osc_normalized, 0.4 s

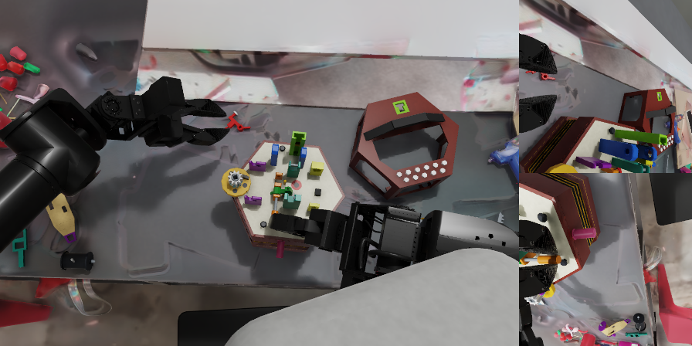R 306 18 150, 28 58 -76, 13 76 63, 11. L 517 111 126, 23 -74 -64, -97 -16 -16, 26. Camera 151 56 914, 31 -2 -95, -5 -100 0

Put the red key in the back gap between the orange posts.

[0.000, 0.000, 0.000, 0.000, 0.000, 0.000, 1.00, 0.085, 0.067, -0.208, -0.157, 0.124, 0.416, 0.38]
